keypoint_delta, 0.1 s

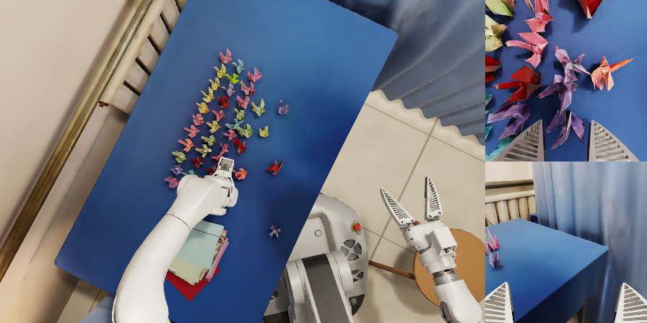R 447 1058 -15, -22 38 90, 97 0 24, 119. L -70 1218 -33, 0 100 0, 97 0 -24, 50. Camera 1269, -1 100 5, 100 1 0

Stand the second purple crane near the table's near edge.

L499502502504500501496500503
